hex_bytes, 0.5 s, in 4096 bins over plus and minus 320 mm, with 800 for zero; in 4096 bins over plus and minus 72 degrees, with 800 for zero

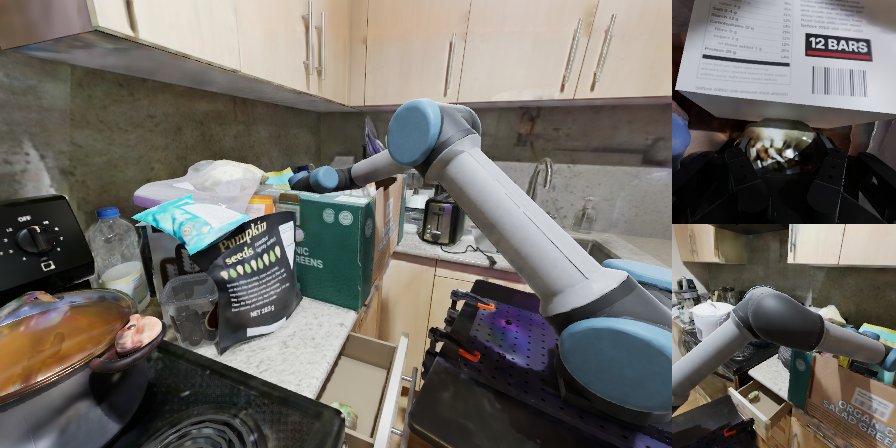R -7 398 863, 41 90 -17, 6 -22 -97, 60. Camera 885, 0 31 95, 100 -1 0

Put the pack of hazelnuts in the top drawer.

86B8395FB800800800B2B
